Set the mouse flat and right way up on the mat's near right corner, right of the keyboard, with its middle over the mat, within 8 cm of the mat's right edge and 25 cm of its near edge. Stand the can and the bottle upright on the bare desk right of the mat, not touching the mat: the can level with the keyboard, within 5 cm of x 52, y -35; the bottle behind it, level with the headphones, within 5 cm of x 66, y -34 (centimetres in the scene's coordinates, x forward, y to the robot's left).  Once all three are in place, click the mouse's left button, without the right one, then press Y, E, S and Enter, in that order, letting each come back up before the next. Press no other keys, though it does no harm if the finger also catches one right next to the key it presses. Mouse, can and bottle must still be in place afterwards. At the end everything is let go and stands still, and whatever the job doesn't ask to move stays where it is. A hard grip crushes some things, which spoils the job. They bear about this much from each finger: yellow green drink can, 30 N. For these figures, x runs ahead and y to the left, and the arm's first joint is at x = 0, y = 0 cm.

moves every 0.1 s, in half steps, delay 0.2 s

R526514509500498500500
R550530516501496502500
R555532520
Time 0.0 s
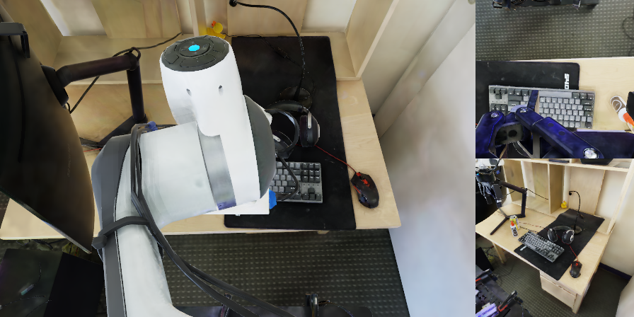C564 R496645300508599492400508504089e519559190

R572540525503494500500
R581544528503492500500
R587548529504490499500
R592552530504490499500
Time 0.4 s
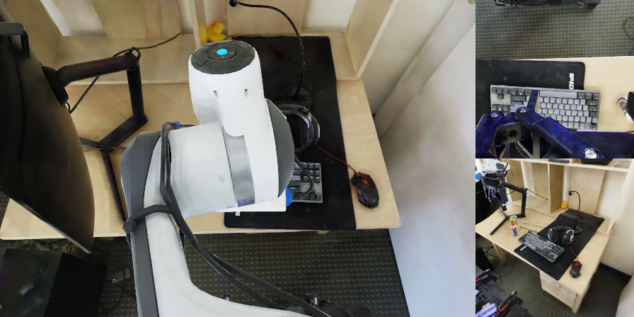C564 R503649302506599492400506503089e520559191

R592552530504490499500
R592552530504490499500
R592552530504490499500
R592552530504488499500
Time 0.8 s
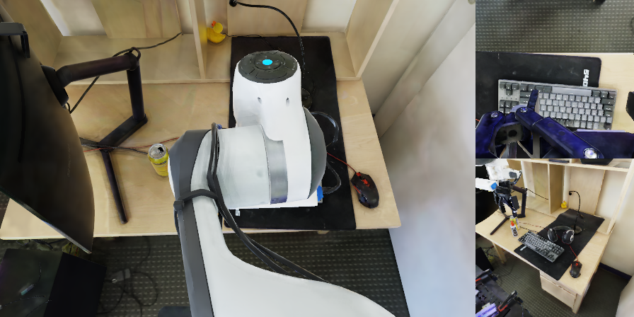C564 R515656306505600493400505500089e520558195

R592552530503488500500
R592550530503488500500
R592550530503490500500
R592550530504490499500
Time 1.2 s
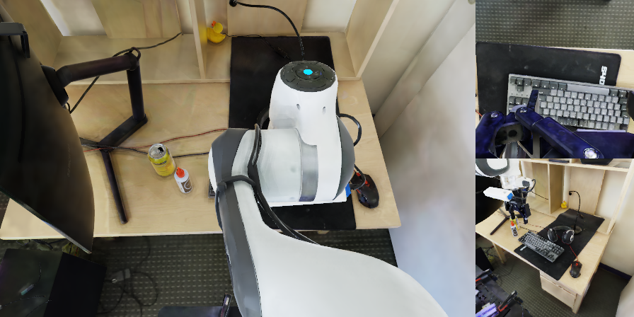C564 R527664310504600494400504496089e522558201

R593550532504490499500
R593550532503490498500
R593550532503490498500
R593548535502488499500
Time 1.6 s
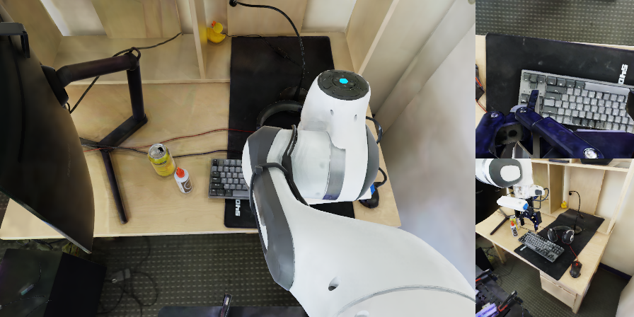C564 R539671314503600496400502492089e524557208

R595546538502488499500
R595546541502488499500
R595548541503490500500
R592550540503490500500
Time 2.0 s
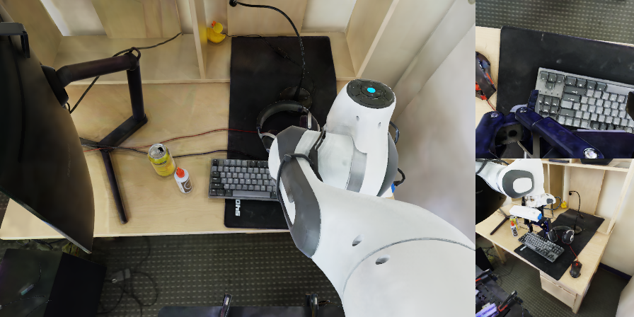C564 R551679317502600497401502488089e526558216

R590550542504490502500
R589552543504492502500
R589552543504492502500
R589552543504492502500
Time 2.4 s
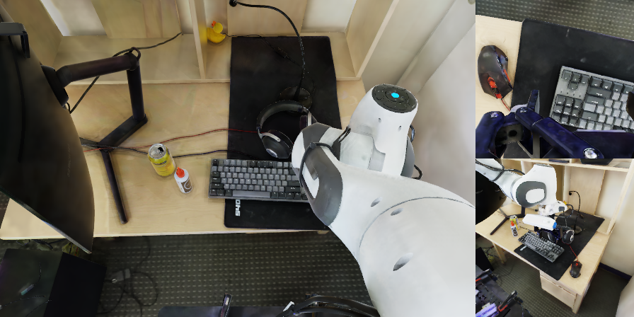C564 R564686321502600498401502484089e529560226

R589554540504490502500
R590554542504490502500
R590556542504490502500
R590558542503492500500
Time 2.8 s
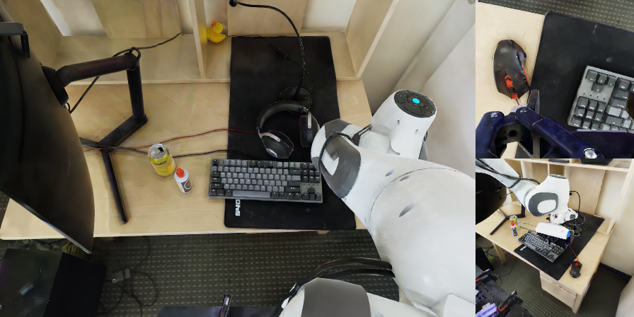C564 R576694325501600499402501480089e533564236

R588560541503494500500
R582558540
R563544534
R554538531
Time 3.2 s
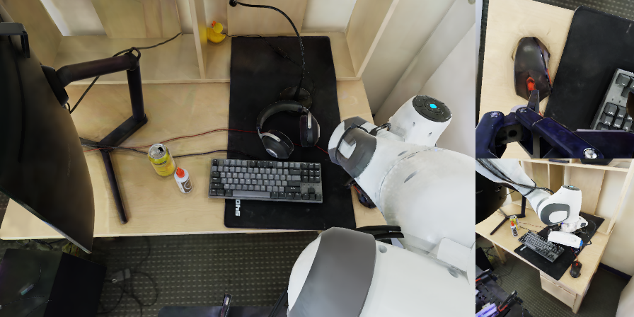C564 R588702329500600499403500477089e537569245

R547532528
R541528527
R539526524
R532522521
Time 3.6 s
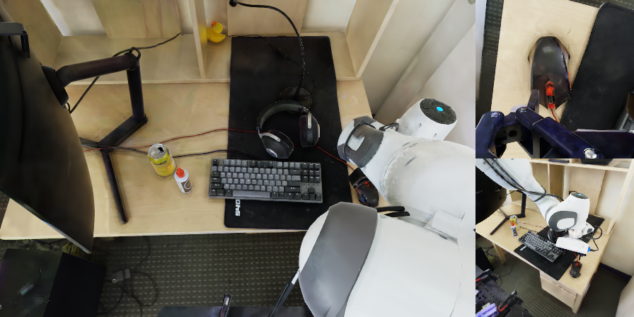C564 R595708332500600498403500477089e541574252

R528520519
R524516520
R523514518
R523514518
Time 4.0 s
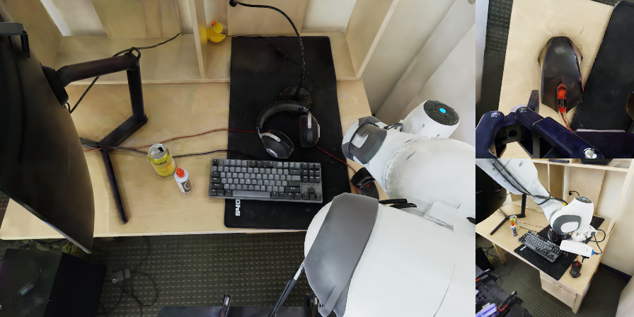C564 R598711333501600498403500477089e543577255

R522514517
R518510515
R512506514
R509502513
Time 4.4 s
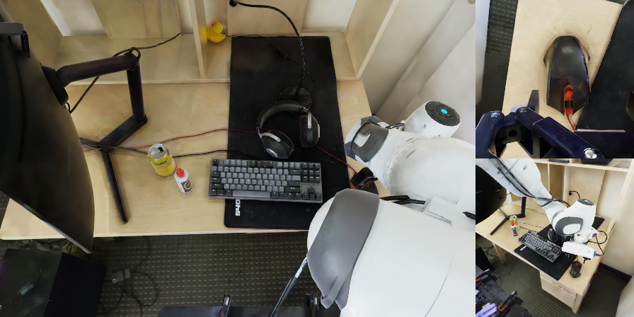C564 R601713334501600498403500477089e544579257

R508500511
R507500510
R506500505
hold
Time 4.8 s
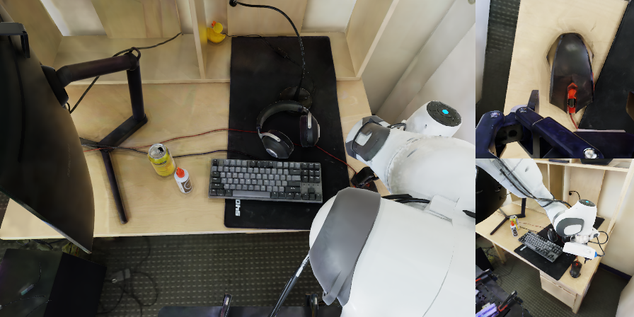C564 R601714335500600499403500476089e545579257

hold
hold
hold
hold
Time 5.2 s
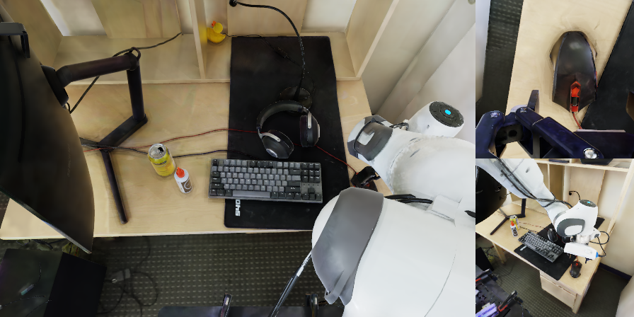C564 R602714336500600500403500476089e546580258

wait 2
R500530500500496500500
R500556500500494500500
R502574499498492501500
R502562499498494501500
R504554502
R503542505
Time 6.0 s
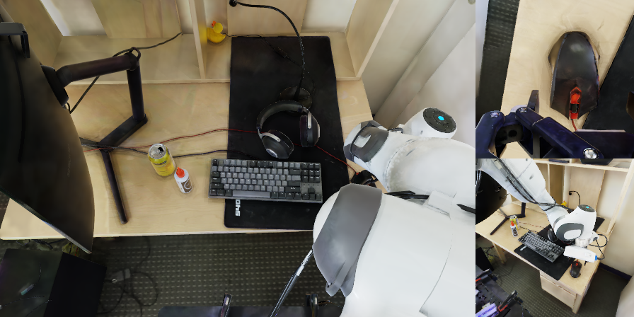C564 R602720335500600500404500473089e547582260

R503536505500496500500
R503532505
R502528503
R502524503
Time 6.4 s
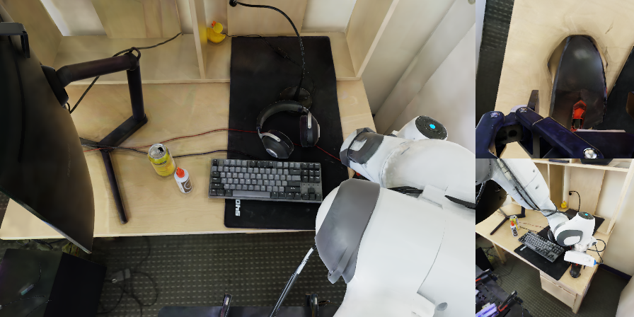C564 R602728335500600500404500472089e549586263

R502522503
R502520503
R502518503
R501516502
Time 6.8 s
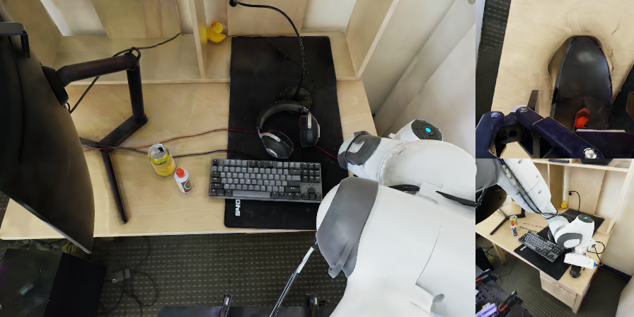C564 R602731335500600499404500471089e550589265

R501512502
R501506502
hold
hold
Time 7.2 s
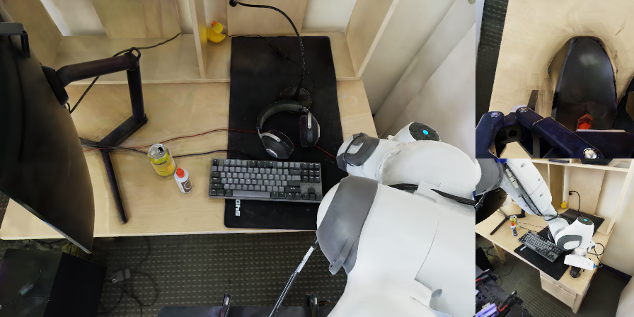C564 R602734335500600499404500471089e550590266

hold
hold
R500500500500500500460
R500500500500500500460
R500500500500500500462
